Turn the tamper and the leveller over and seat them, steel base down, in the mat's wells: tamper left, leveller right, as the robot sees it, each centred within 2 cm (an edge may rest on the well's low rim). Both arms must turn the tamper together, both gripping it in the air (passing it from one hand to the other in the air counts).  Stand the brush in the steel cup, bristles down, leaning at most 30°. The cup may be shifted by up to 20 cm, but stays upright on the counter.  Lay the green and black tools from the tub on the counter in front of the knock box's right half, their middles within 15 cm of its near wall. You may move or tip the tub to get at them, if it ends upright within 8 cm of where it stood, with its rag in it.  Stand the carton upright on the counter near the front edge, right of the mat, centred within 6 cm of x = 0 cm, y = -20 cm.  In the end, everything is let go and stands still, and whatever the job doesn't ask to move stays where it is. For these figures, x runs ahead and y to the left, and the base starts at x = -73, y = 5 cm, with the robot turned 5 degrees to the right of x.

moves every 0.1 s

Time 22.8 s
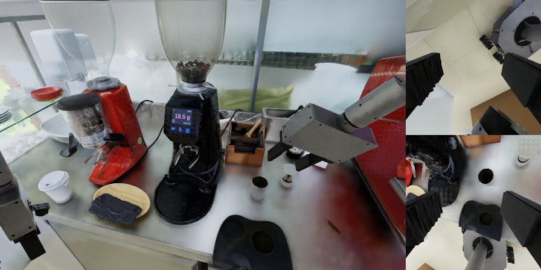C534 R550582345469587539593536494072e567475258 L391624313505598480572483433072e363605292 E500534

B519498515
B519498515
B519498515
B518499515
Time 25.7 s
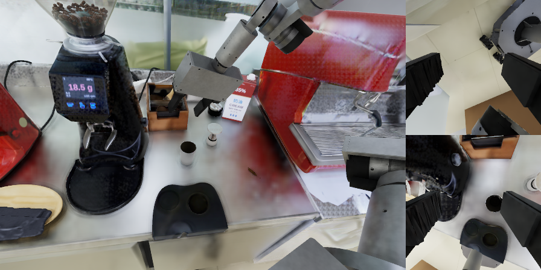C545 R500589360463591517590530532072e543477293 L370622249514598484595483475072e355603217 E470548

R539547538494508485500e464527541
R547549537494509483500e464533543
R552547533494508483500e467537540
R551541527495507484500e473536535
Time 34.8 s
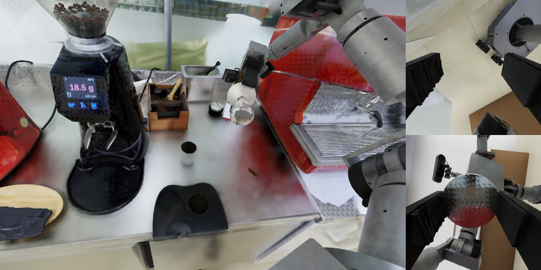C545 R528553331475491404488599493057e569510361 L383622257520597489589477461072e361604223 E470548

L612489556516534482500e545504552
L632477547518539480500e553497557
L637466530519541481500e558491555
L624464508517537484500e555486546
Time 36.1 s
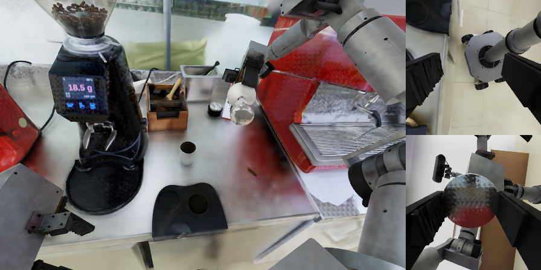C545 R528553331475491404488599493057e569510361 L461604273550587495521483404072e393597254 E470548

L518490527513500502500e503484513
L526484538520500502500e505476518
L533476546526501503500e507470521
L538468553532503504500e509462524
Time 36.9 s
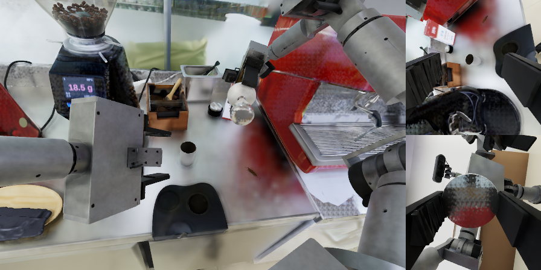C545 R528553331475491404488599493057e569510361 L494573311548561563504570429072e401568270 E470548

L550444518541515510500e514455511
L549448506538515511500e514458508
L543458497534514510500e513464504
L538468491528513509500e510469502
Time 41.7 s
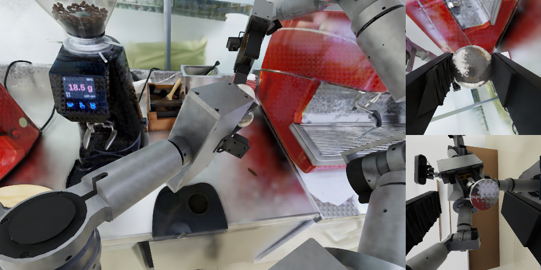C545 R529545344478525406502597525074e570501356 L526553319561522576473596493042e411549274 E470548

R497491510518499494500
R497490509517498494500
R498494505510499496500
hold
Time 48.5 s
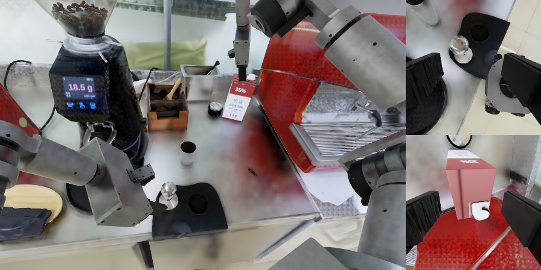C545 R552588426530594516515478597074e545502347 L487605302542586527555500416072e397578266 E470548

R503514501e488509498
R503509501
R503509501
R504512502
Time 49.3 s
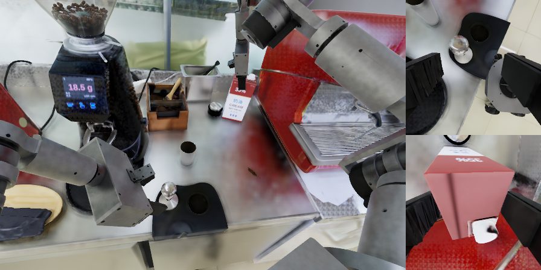C545 R555598428530594517514478597074e542507348 L487605302542586527555500416072e397578266 E470548

R504512501e495508502
R502506500e495506500
hold
R500500500500500500460
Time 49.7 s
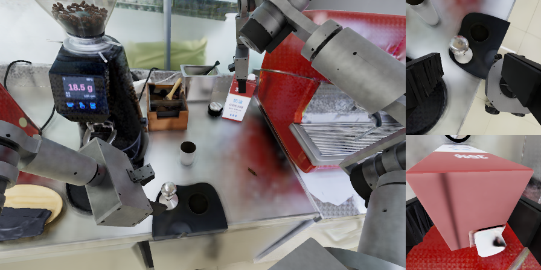C545 R556601428530594516514479597068e541509349 L487605302542586527555500416072e397578266 E470548

R500500500500500500460
R500500500500500500460
R500500500500500500460
R500500500500500500460
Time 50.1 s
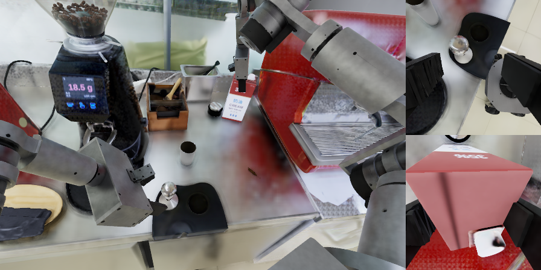C545 R556601428530594516514479597063e541508348 L487605302542586527555500416072e397578266 E470548

R501489496
R501478492
R508470483499507504460
R514464475499515507460
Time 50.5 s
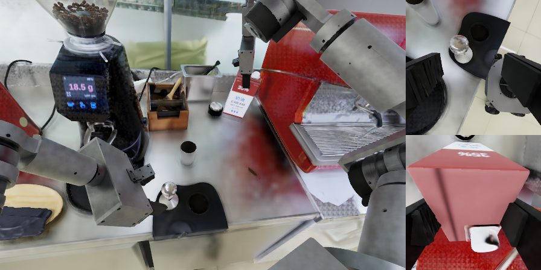C545 R559592421528595512522481596057e542503345 L486606302542586527555499416072e397578266 E470548

R508477485500510505460
R501494498500501501460
R500499501500500500460
hold
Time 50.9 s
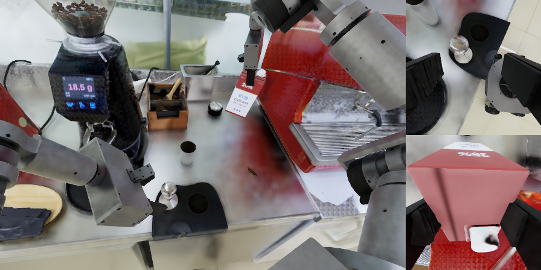C545 R560588419526596510528483594057e544499343 L487606302542586527555499416072e397578266 E470548

hold
R499499497e500498498
R494501490500504502490e499495494
R487503480500509504490e497491489
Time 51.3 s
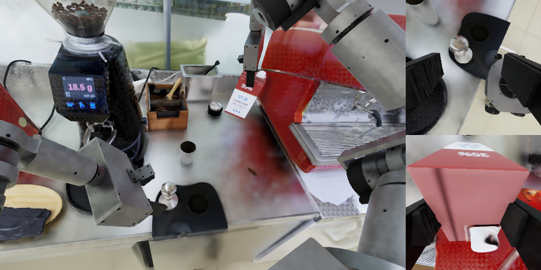C545 R559589416525597509533483593057e544497341 L487606302542586527555499416072e397578266 E470548

R481504468499512505490e496487483
R477505458498514506490e495484478
R475506449497517506490e496481473
R475506440496518505490e497480469
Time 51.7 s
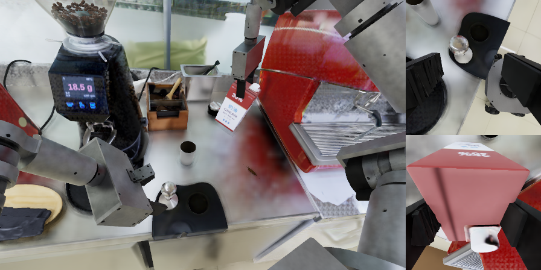C545 R550592397518598500556490582056e542490332 L487606302542586527555499416072e397578266 E470548

R477505435496518503490e497480465
R482505430496518500490e499480462
R489505427496518498490e500481461
R495504428497517497490e502482459
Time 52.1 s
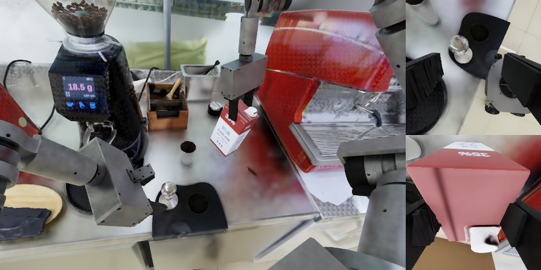C545 R543595366518598489577493563056e541482316 L487606302542586527555499416072e397578266 E470548

R502503430498515495490e503485460
R509503432498514494490e504487460
R513502442500513493490e505490464
R517502452501511492490e505492469
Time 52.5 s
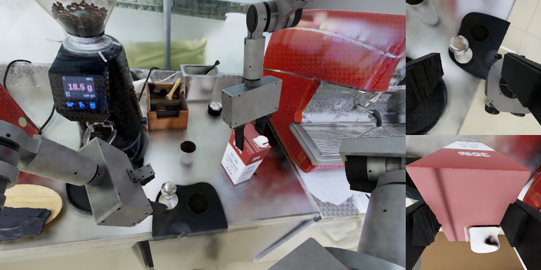C545 R548596339525596484588485545056e543477301 L487606302542586527555499416072e397578266 E470548

R516501461501508494490e504495475
R513501472501506495490e503497481
R508500485500504497490e502498490
R503499495e501499496
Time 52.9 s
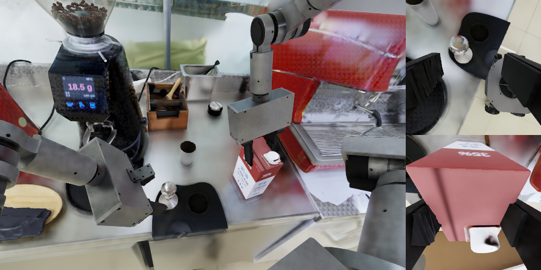C545 R553597329529594482590479538056e544476294 L487606302542586527555499416072e397578266 E470548

hold
hold
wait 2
R499504500498500506490
R498508499496500511490
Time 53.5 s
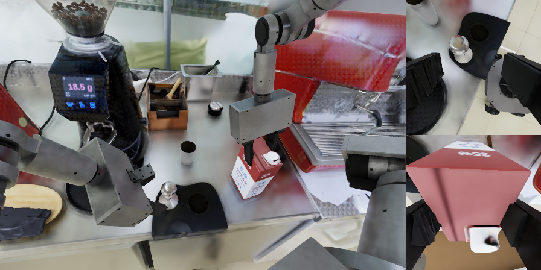C545 R552598329524595481591485539056e546475296 L487606302542586527555499416072e397578266 E470548

R499509499495500512490
R499508499495500513490
R498504499497500508490
R500501497
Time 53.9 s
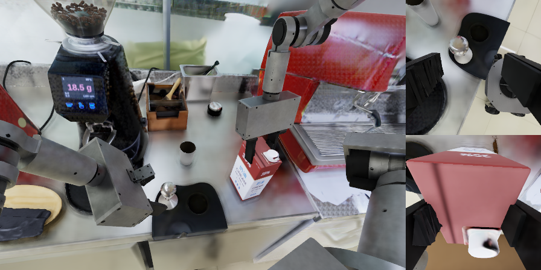C545 R552600332513597479592496539055e554472303 L486606302542586527555499416072e397578266 E470548

R500500500500500500490
R500500500500500500490
R500503488496500501490
R499501497
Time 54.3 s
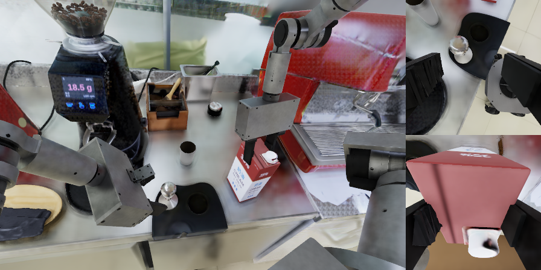C545 R552600331512597478592498539055e555472305 L487606302542586527555499416072e397578266 E470548

hold
hold
R500500500500500500519
R500500500500500500519
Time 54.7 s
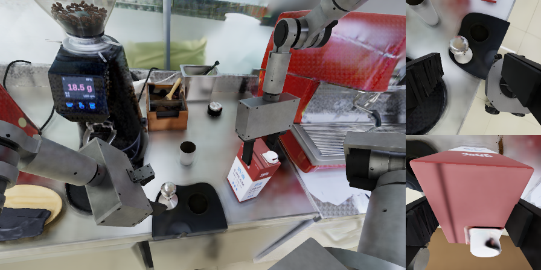C545 R552600331512597478592498539068e555472305 L487606302542586527555499416072e397578266 E470548

R500500500500500500510
hold
hold
hold
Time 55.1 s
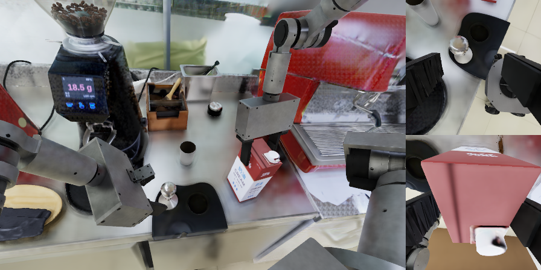C545 R552600331512597478592498539074e555472304 L487606302542586527555499416072e397578266 E470548

R497477505
R494455511
R492460522503500503500
R493473526504500505500e505497493
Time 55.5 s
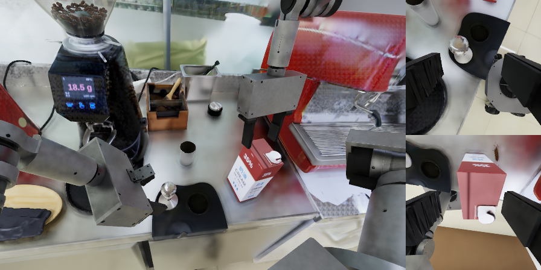C545 R550586336509597478592500540074e559469299 L487606302542586527555499416072e397578266 E470548

R496487515502500503500e499500496
R500497503
hold
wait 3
R496502505501500501500e499501504
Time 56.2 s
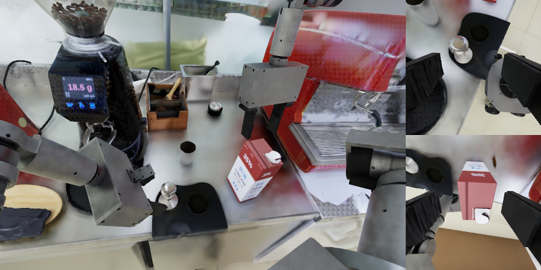C545 R549583339507598480592501539074e558470300 L487606302542586527555499416072e397578266 E470548

R487509520502499503500e492505516
R477517539503499505500e484512532
R470527556505499506500e478519546
R469536568506500506500e477528554
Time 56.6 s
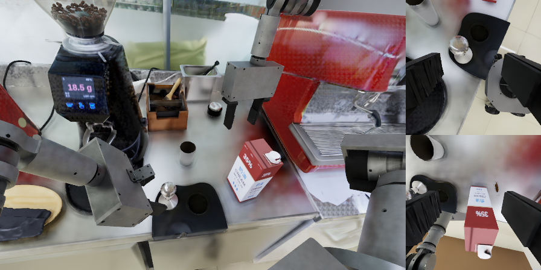C545 R538592358500599486591506542074e552476313 L487606302542586527555499416072e397578266 E470548

R473544580508501506500e477537561
R482551586510501505500e480544561
R492554587510501504500e484550558
R504554582510502502500e491552553
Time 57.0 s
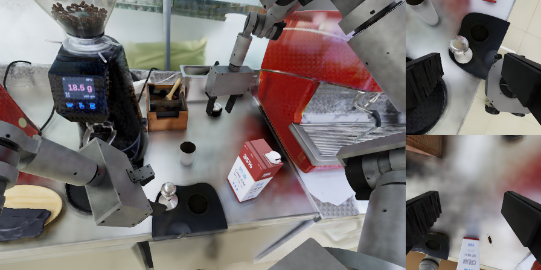C545 R530613396491600502590507542074e544494337 L486606302542586527555500416072e397578266 E470548

R514549575511502500500e497548543
R520543561510502498500e500543534
R519531546508502498500e502533524
R513518525504501499500e502520514
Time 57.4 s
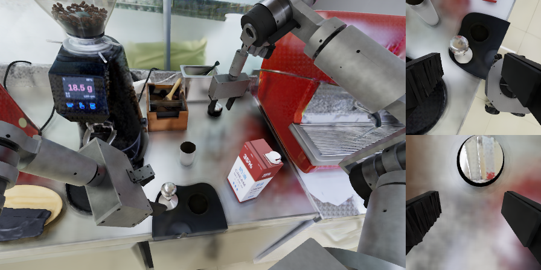C545 R537628420493599516591500540074e544510351 L486606302542586527555500416072e397578266 E470548

R506508508e501508506
R501502501
hold
hold
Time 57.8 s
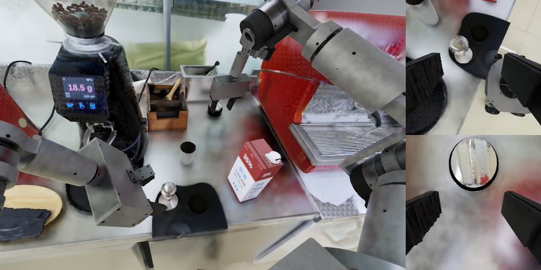C545 R538629421493598516592500540074e544512352 L486606302542586527555500416072e397578266 E470548

hold
R499506503
R499511506
R499512507
R499512507
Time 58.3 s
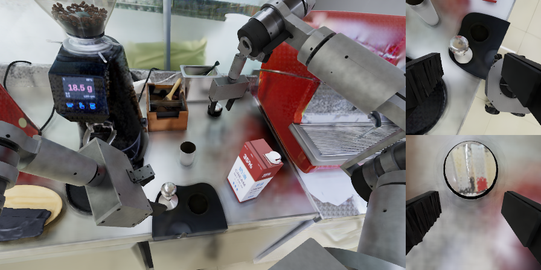C545 R537633424494598517591499541074e544516354 L486606302542586527555500416072e397578266 E470548

R498512507
R498513506
R499510504
R498506507
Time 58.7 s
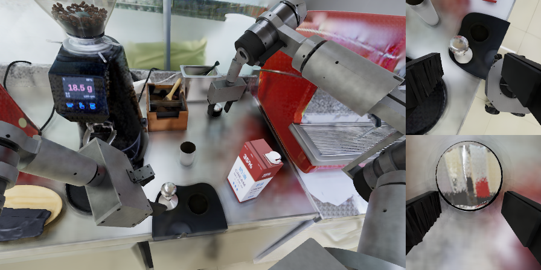C545 R536637426493598517591499541074e544521356 L486606302542586527555500416072e397578266 E470548

R496505511
R496505512
R496505511
R497504509
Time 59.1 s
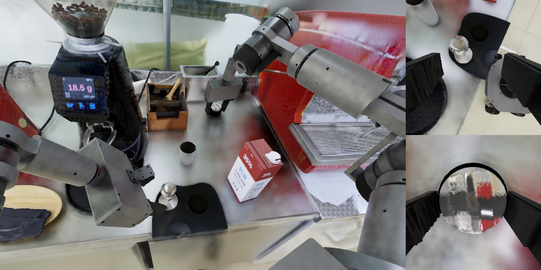C545 R534639431493598517591500541074e544526359 L486606302542586527555499416072e397578266 E470548

R498503506
R500501503
hold
R500500500500500500460
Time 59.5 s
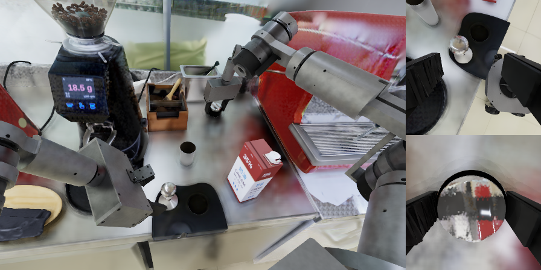C545 R533640432493598517591500541072e545528359 L486606302542586527555499416072e397578266 E470548

R500500500500500500460
R500500500500500500460
R500500500500500500460
R500500500500500500460
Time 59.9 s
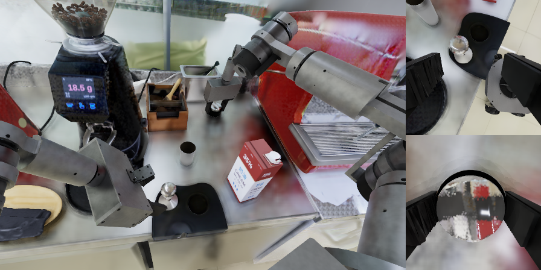C545 R533640432493598517591500541069e545528359 L486606302542586527555499416072e397578266 E470548

R501488498
R502475495
R501476494493501503490
R502484493485503506490
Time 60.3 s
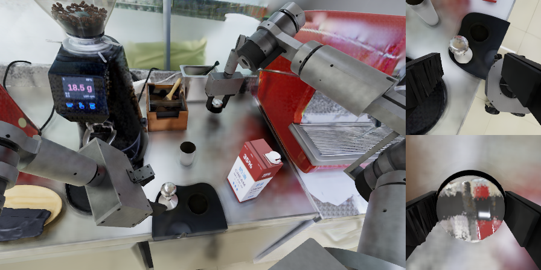C545 R533632429490599508592506539069e547524359 L486606302542586527555499417072e397578266 E470548

R504494498491503503490
R505501502
hold
hold
